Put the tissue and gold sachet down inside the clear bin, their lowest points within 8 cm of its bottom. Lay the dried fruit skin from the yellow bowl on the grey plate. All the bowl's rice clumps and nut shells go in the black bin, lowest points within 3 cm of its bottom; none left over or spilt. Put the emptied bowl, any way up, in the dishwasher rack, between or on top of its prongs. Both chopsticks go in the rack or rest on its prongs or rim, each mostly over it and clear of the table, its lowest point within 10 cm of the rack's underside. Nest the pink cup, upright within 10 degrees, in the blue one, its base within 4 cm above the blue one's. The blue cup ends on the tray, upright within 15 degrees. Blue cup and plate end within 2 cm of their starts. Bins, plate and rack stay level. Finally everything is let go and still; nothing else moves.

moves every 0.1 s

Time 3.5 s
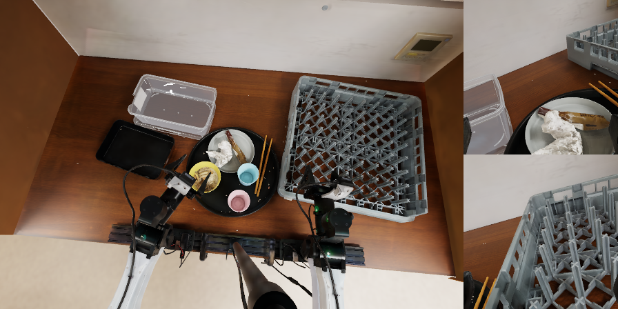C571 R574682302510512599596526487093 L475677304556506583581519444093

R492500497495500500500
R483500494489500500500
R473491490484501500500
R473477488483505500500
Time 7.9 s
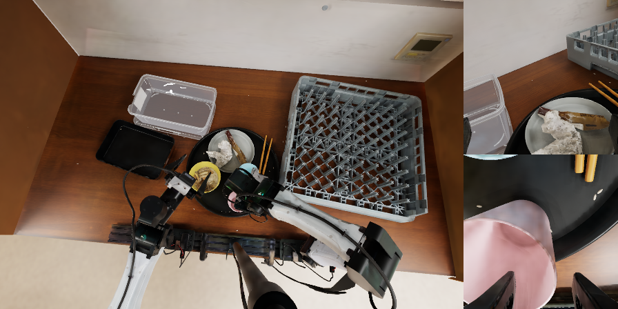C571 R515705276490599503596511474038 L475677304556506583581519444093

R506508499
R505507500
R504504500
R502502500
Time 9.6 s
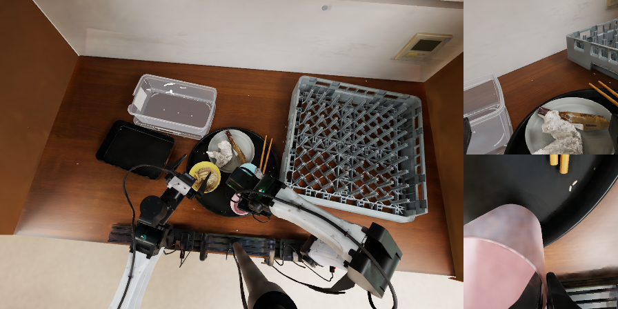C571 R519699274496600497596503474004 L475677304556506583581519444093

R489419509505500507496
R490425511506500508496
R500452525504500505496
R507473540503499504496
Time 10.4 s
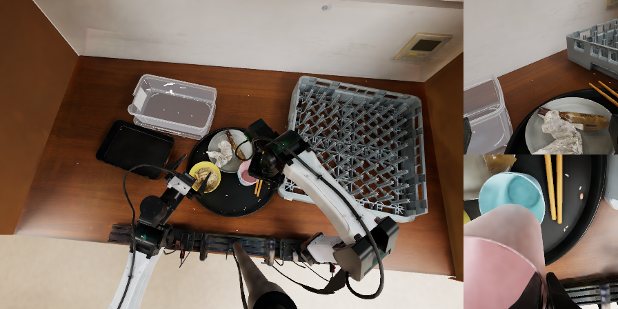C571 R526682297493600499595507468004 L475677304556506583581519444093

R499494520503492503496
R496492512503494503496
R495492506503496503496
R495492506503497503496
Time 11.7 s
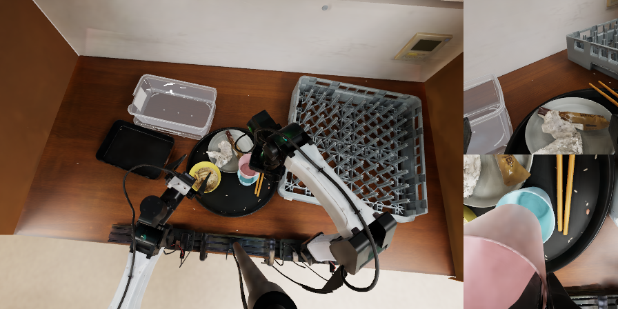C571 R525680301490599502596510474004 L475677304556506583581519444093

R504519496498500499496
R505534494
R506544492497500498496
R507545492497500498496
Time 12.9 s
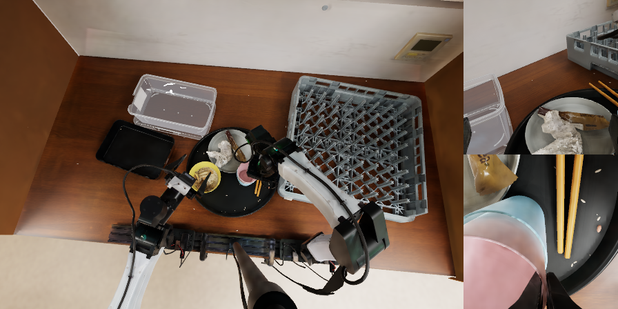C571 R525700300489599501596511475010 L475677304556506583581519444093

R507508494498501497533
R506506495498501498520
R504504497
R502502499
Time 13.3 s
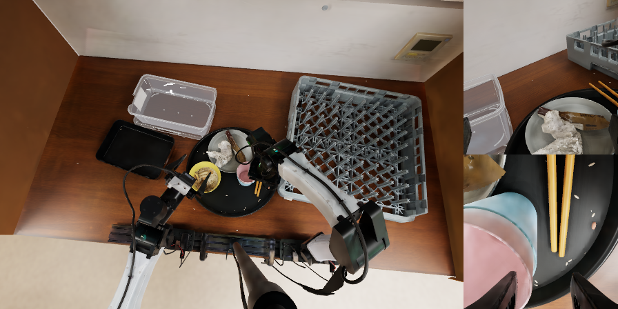C571 R526701299491600499596509474036 L475677304556506583581519444093

hold
hold
R501488500
R501476500
R501458508
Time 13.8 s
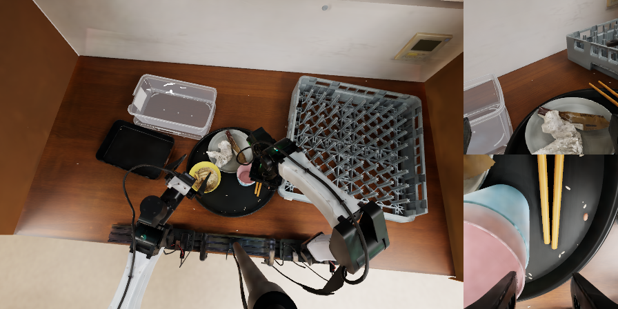C571 R527699297493600495596506474036 L475677304556506583581519444093

R499444519505500501500
R506453540509501498515
R514469557510501494515
R522487564509501491518
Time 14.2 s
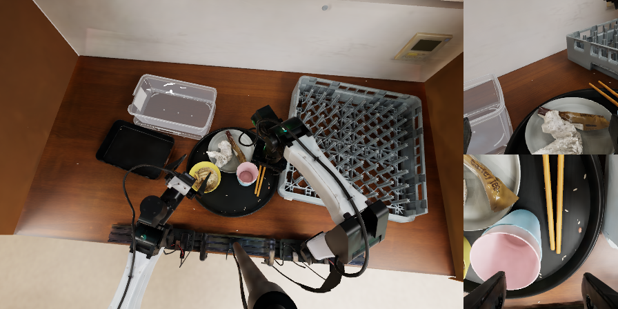C571 R530686310495600502595506470053 L475677304556506583581519444093

R525494564508500489512
R521493550507499491510
R516493538506498493500
R509492521505498495500
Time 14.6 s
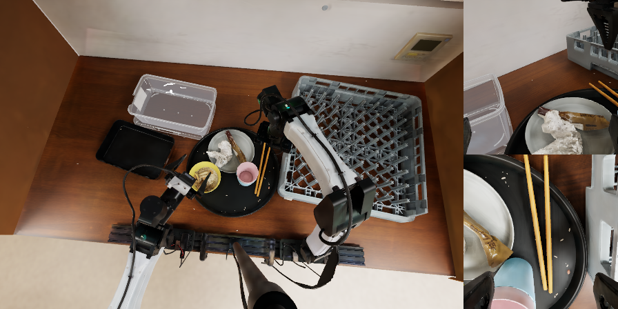C571 R535687324502600506595500468066 L475677304556506583581519444093

R504492511504498497500
R502492506503498498500
R500492505502498499500
R500492505
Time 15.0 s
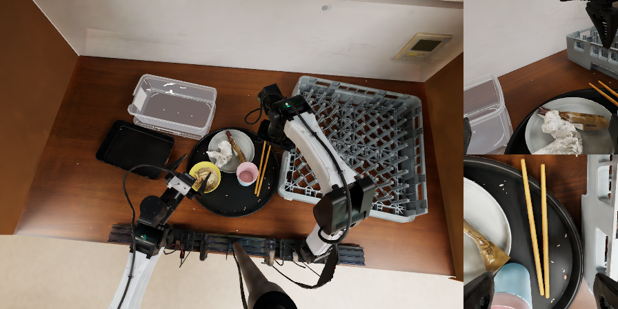C571 R537686326504600508595498469066 L475677304556506583581519444093

R500493505
R500495504
R500498502
hold
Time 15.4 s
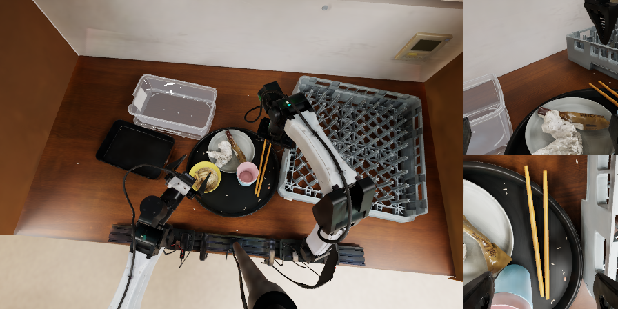C571 R537685327505599509596498471066 L475677304556506583581519444093

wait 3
R499508496498499500500
R499517491495498500500
R496539484491496501500
R493558479487494502500
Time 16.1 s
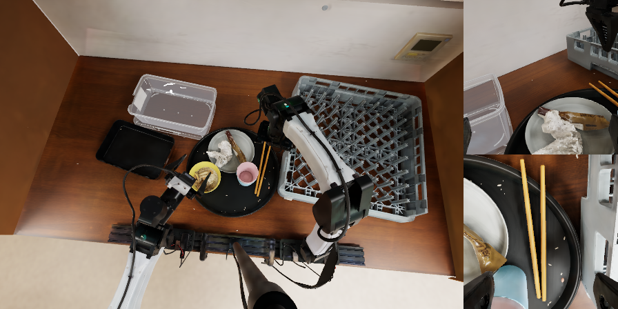C571 R537690325505600506596496472066 L475677304556506583581519444093

R492570479487495503493
R493574480489496503493
R495565483492497503484
R496555484494498502488
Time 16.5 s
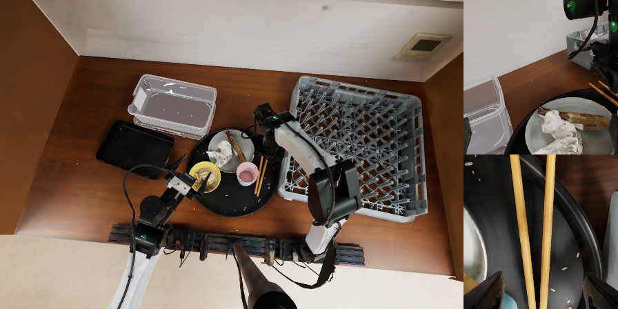C571 R536712322504600498597496476050 L475677304556506583581519444093

R497540487496499502492
R498531488496499501500
R497520491497499502500
R496513493
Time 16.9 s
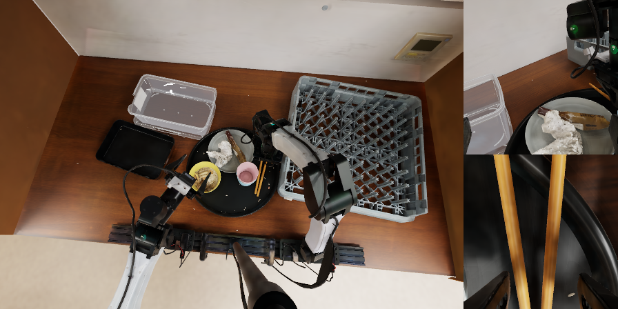C571 R536720322504600497597495476045 L475677304556506583581519444093

R495508495499499502500
R495507497500499503500
R496507496
R496507493
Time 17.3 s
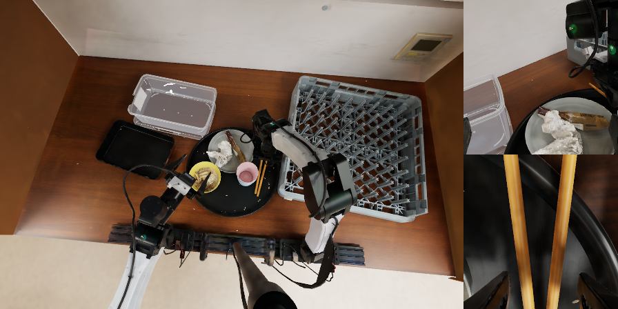C571 R535721323503600499597497477045 L475677304556506583581519444093

R497507492
R497507492
R497507492
R497507492
R498505493
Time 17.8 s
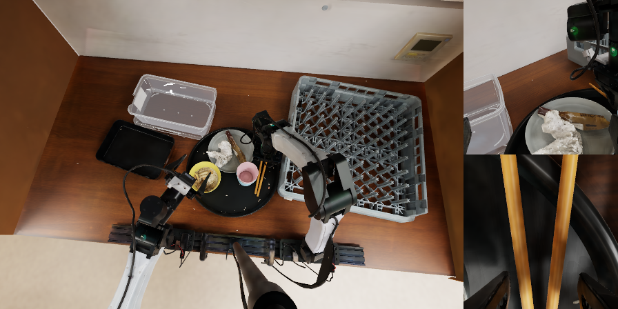C571 R535722322503600498597497477045 L475677304556506583581519444093

R498503495
R498502497
hold
hold
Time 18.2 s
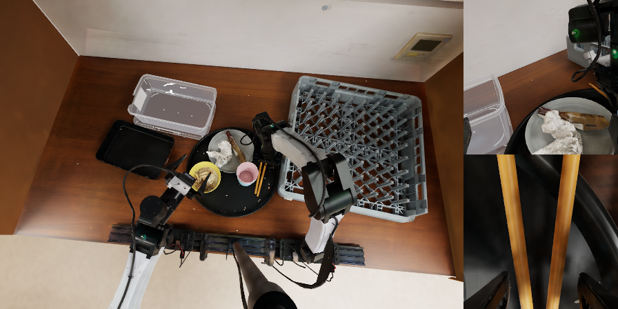C571 R535722321501600497597498477045 L475677304556506583581519444093

hold
R501499501501501499460
R501500500501501499460
R501499500500501500480
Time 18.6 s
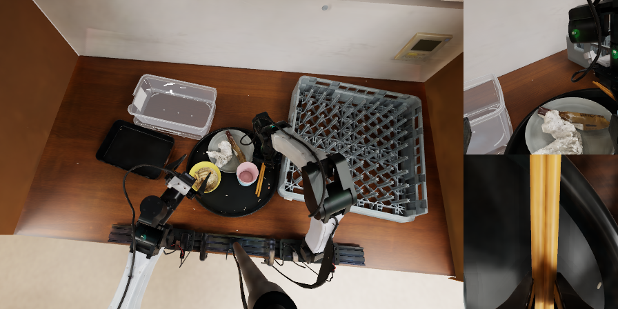C571 R535723321501600497597498477013 L475677304556506583581519444093

R501499500500500500488
R500499501500500500488
R500499500500500500488
R501487501
R501475502
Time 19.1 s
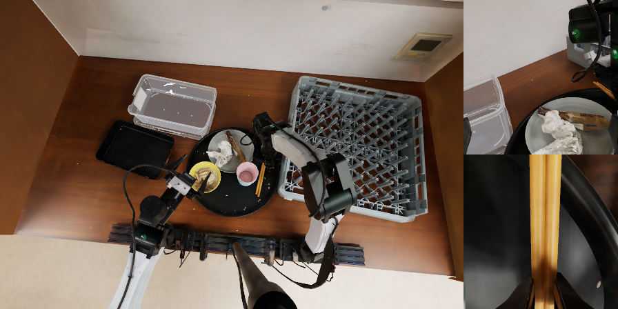C571 R535722320502600495597497477013 L475677304556506583581519444093

R501453505
R499433513505500501490
R498415519508500503490
R499407520510500504490
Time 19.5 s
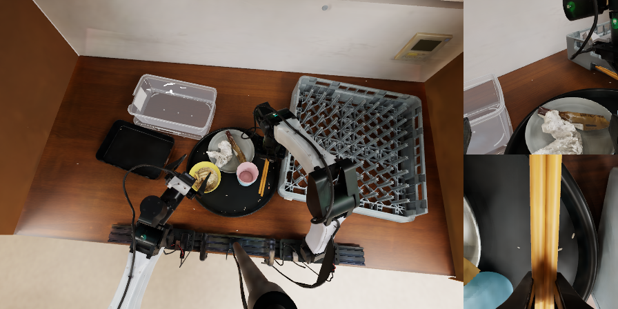C571 R536709319504599490597494477013 L475677304556506583581519444093

R512418522511500503490
R524431524511500502490
R547453528511499501490
R563468533513498499490
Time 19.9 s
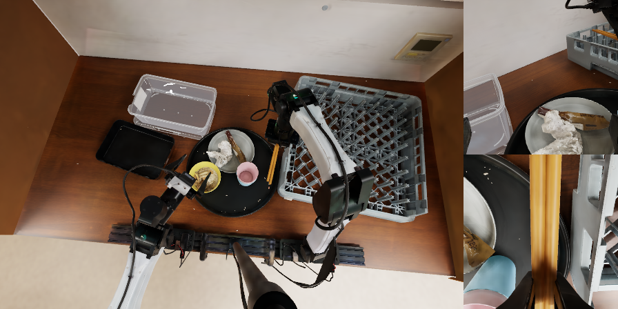C571 R544689326501600497597498475013 L475677304556506583581519444093

R575479533513496498490
R578480535515494497490
R572480533515493496490
R566480530513493496490
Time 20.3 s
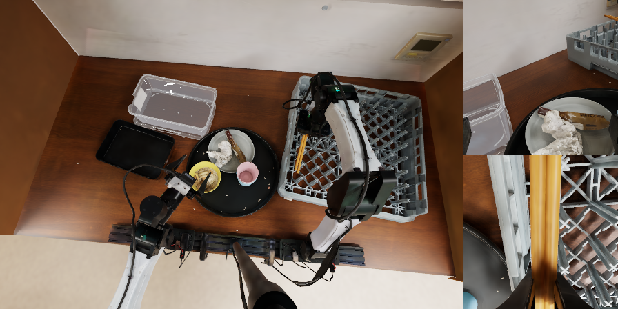C571 R569687336502600507596500474013 L475677304556506583581519444093

R549482524511493496490
R537486520508494497490
R520492512504495498490
R511494509503496498490
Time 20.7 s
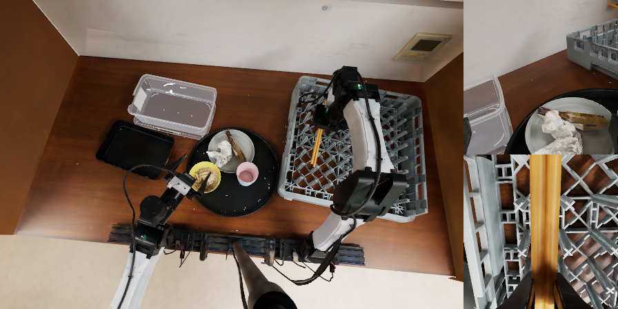C571 R579685340504599513597499478013 L475677304556506583581519444093

R506495507503497499490
R505494507503499499490
R505495506
R505495506
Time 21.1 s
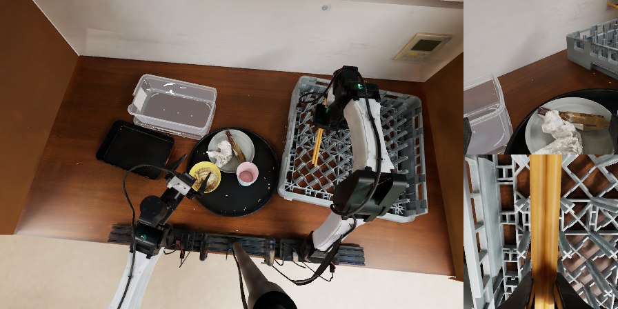C571 R579685341504599514598499479013 L475677304556506583581519444093

R505495505
R504496504
R502499502
hold
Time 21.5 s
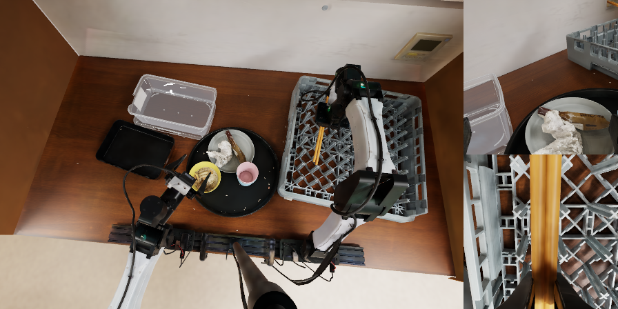C571 R580683342504599516598499479013 L475677304556506583581519444093

hold
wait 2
R500514500
R499527500
R498546495497500500490
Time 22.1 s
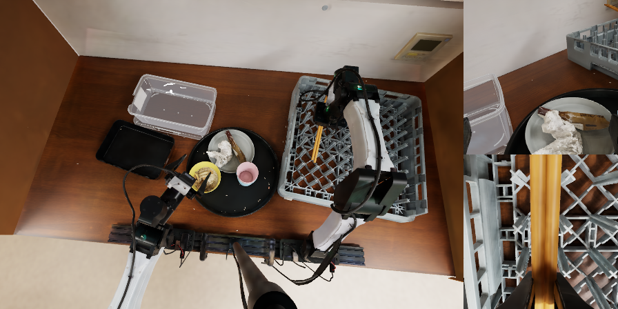C571 R581688345505598520598500479013 L475677304556506583581519444093

R498554492495500500490
R498549493496500500490
R499545494495500500490
R499538494495500500490
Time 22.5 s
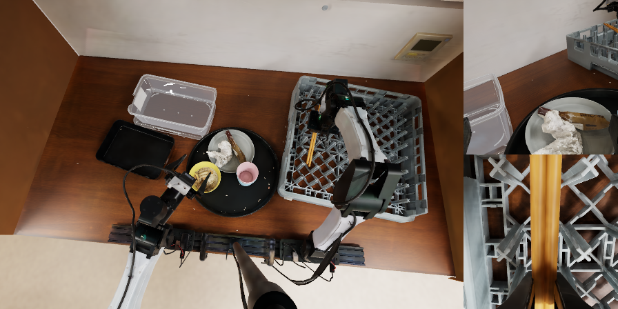C571 R581702346505598519598499479013 L475677304556506583581519444093

R499534495496500500490
R499523493496500500490
R498514491496500501490
R498508491497500500490
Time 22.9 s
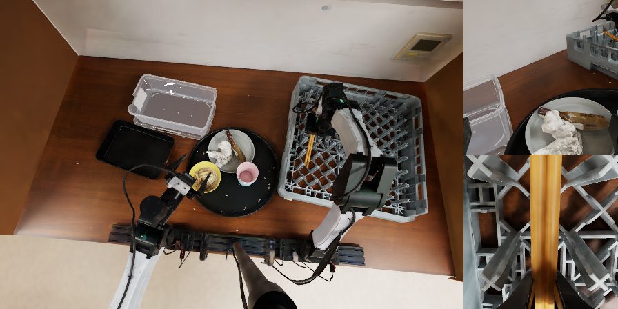C571 R581708346505598518598499479013 L475677304556506583581519444093

R498507491
R498507491497500500514
R498506492497500500508
R499504494498500500505
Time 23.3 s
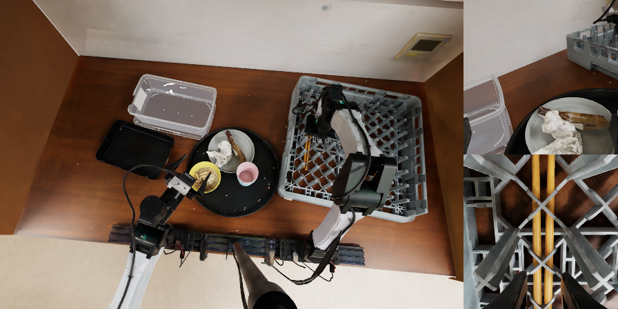C571 R581709345505598517598499479022 L475677304556506583581519444093

R499502496
R499501497
hold
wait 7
R499488500 L503502504494498501500
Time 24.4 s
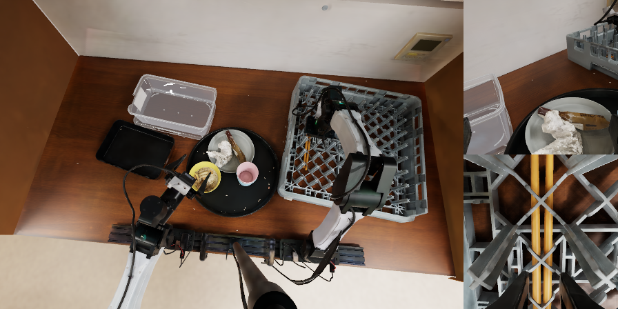C571 R581710344505599515598499479021 L475678304556507583581519444093

R499478500 L506503508488495503500
R500456500 L511502516477490505500
R501438499504500500500 L511494524472484506500
R514433496507504500500 L511496532465478508500
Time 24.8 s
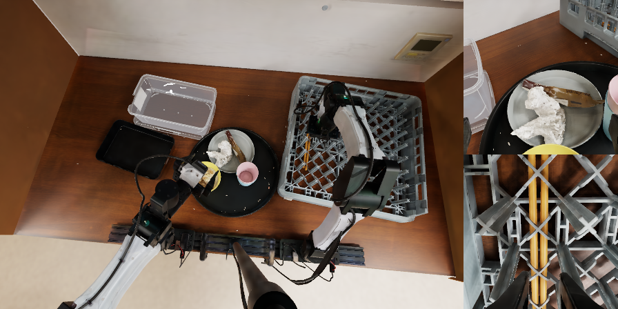C571 R580701340504600508598498479021 L481683307550538578581509443093

R527433495510507499500 L511497536462474509500
R548446485508512499500 L514495537461472509500
R561458478507515500500 L518492538462472507500
R561467478506514500514 L522492537463473506500
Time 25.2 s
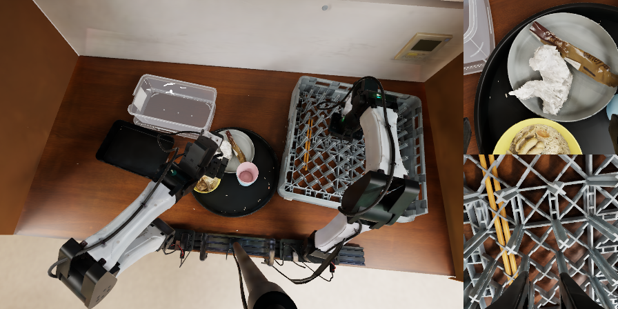C571 R593689334506599510594498467021 L485687315523579557591503459093

R553470480506511499514 L526492537464474505500
R541472485506508499522 L525494532470477503500
R534473489506506499516 L525497528475481500500
R530474492506505499523 L519497520481485499500
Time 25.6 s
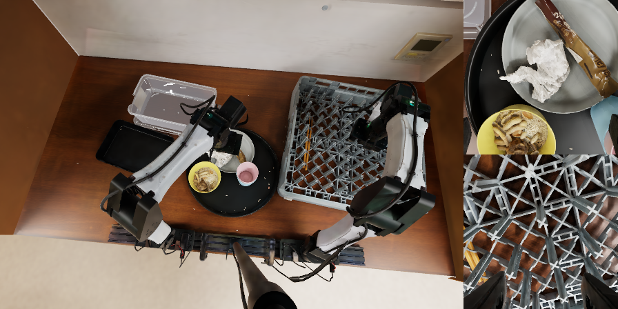C571 R610685325507599508589497454054 L492687325501598520598503481093

R528475493506505499516 L516498517485487498500
R527476493506505499524 L511498511491491498500
R526478493506505499517 L507499507496494497500
R523480494506504499518 L504498504499497498500
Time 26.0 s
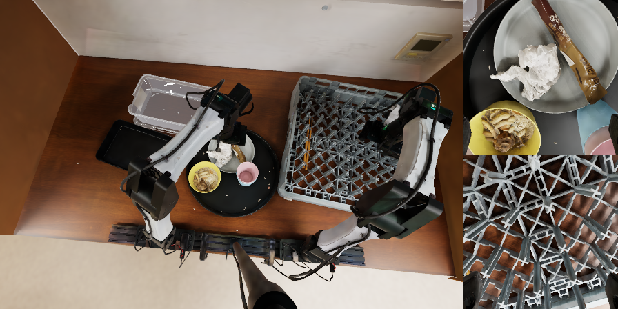C571 R619681321509599508585497448085 L495687328500599510599501488093

R521482495505504499511 L502498503
R513485499505502500505 L501498503
R508487503505500500500 L501499503
R503490505504499500500 L501500503
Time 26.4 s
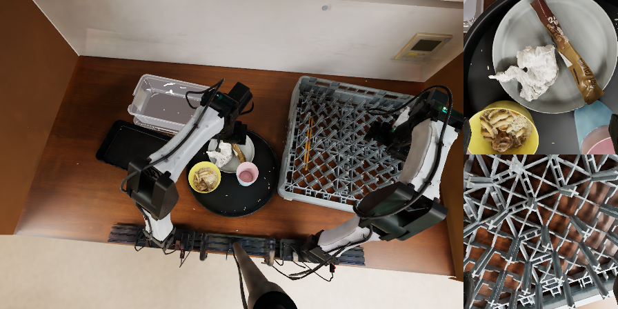C571 R622679319509599509584497446092 L495686328501599510599500489093

R503490505504499500500 L500501502
R503491505504500500500
R503491505504500500500
R502493504503500500500
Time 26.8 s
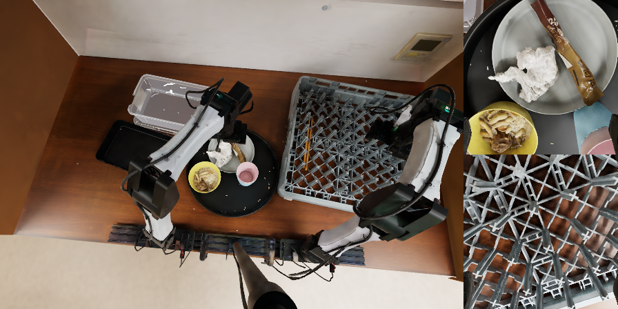C571 R622678319510599511584498446092 L495686328501599510599500490093

R502496502
hold
hold
hold
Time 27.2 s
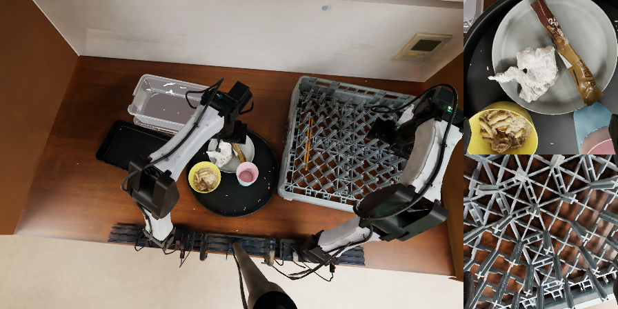C571 R623677320509599513584499446092 L495686329501599510599500490093

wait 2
L498506498499505501500
L496512496497509502500
L494526493494520503500
L493540490492529504500
L492550488491534504500
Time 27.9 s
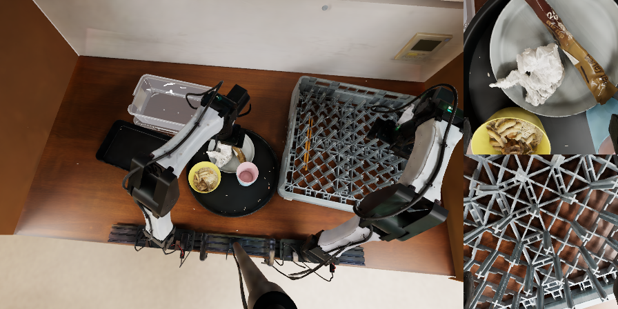C571 R623677320509599513584499446092 L494693328500600506596501474093

L492553487490536504500
L494550488492529503500
L495548489493521502500
L496544489495513501500
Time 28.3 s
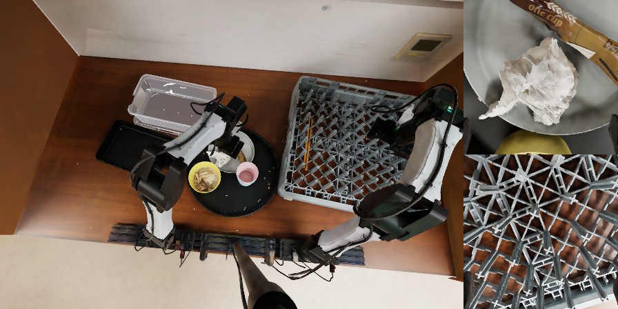C571 R623677320509599513584499446092 L493708327499600500587501451093

L496542490496508501500
L496536490496505501490
L496531490496504501490
L497521492498503500495
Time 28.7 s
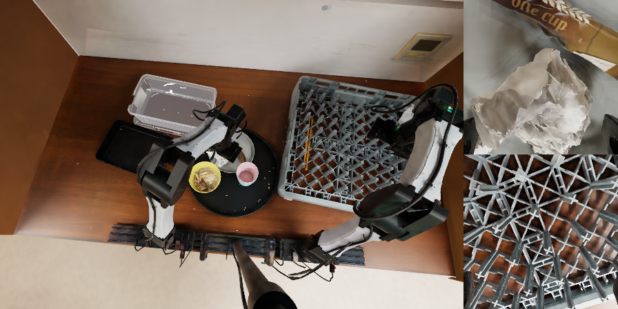C571 R623677320509599513584499446092 L493718326499600499585500447084

L498513494
L499507496499502500500
L501506498500502499500
L501506498
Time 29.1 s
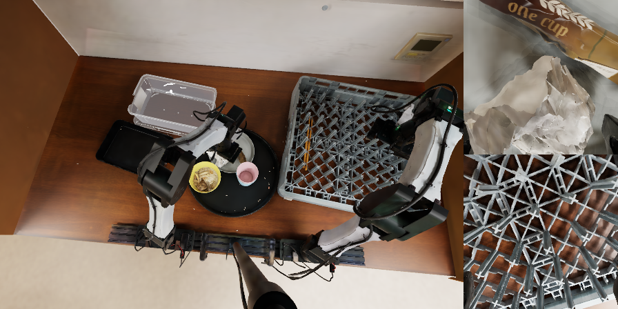C571 R623677320509599513584499446092 L493720327500600500585500447084

L500506497
L498506495
L498506495
L498505495
L498505495
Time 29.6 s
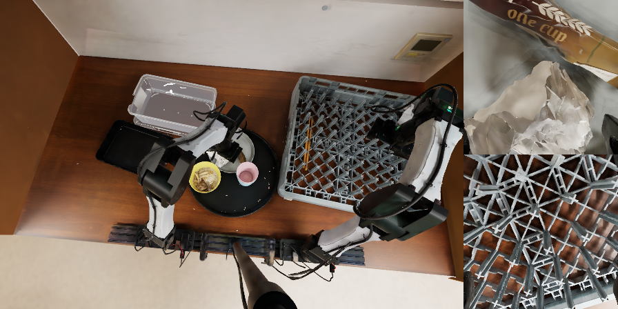C571 R623677320509599512584499446092 L494720327500600500585500447084

L498505495
L499503496
L499502498
hold
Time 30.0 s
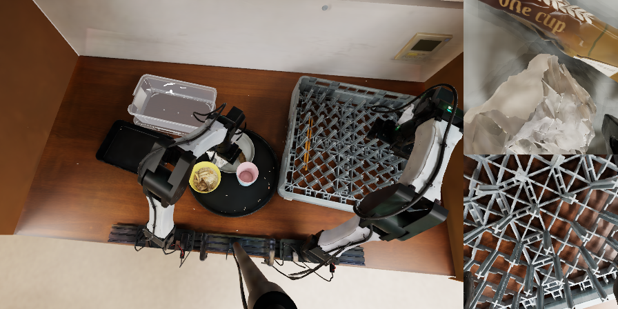C571 R623677320509599512584499446092 L493721326500600499584499446084

hold
hold
L500500500500500500461
L500500500500500500461
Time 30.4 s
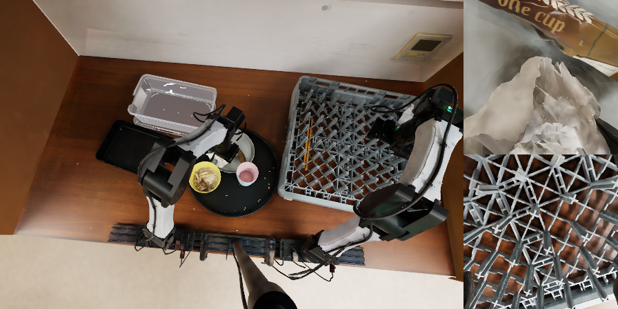C571 R623677320509599512584499446092 L493721326500600499584499445057

L500500500500500500481
L499500499500500501495
L499499499500500501495
L499499499500500501495
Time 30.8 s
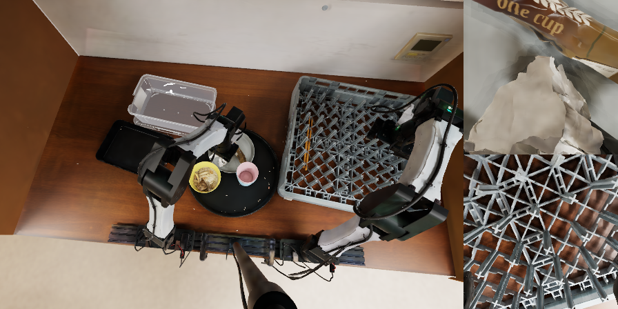C571 R623677320509599512584499446092 L493721326501600499584499445050

L501487502500500500505
L502475504
L504449505
L507427507504500498500
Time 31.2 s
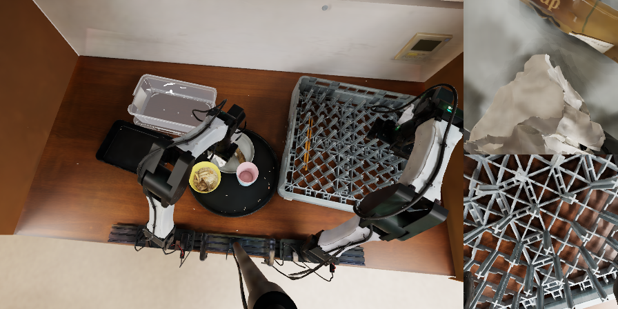C571 R623677320509599512584499446092 L492717324497600493584499445050

L508410507507500496500
L508401506510499494500
L501413513512498493500
L494428520513496493500
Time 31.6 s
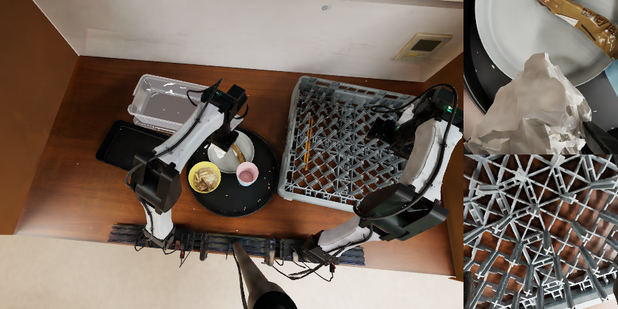C571 R623677320509599512584499446092 L491691324497600495584500445050

L481454537514494494500
L467470552517492494500
L456482563519492495500
L454487567520492496500
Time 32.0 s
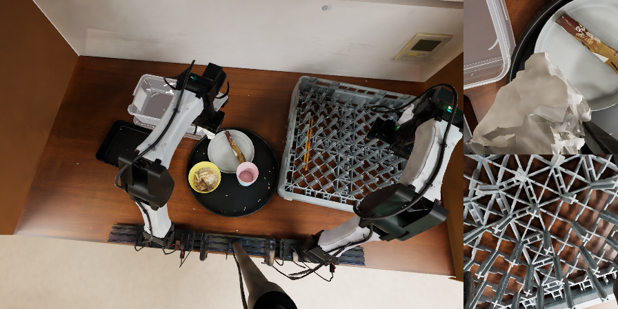C571 R623677320509599512584499446092 L480683341504599511590501456049

L453489569519493498500
L453492569518493498500
L456496564516494499500
L460496557515494499500
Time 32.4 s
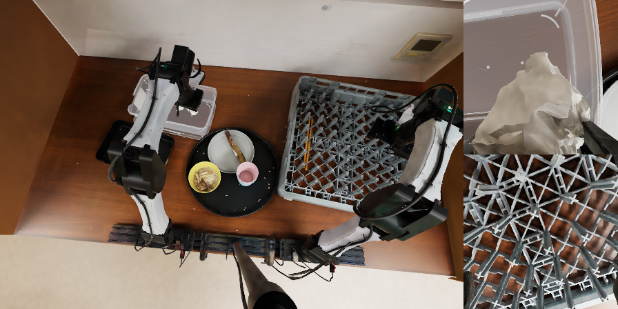C571 R623677320509599512584499446092 L464684364505595530594505467049

L473493543512496499500
L482491532509498499500
L493489520507500499500
L499488513506501499500
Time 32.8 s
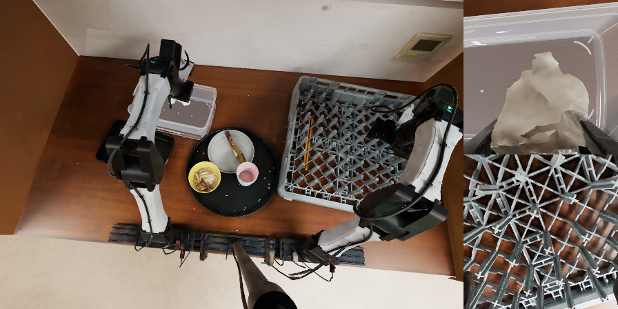C571 R623677320509599512584499446092 L457685372504593536595507471047

L502489508504501499500
L502489507504501499500
L502489507504501499500
L502489507504501499500
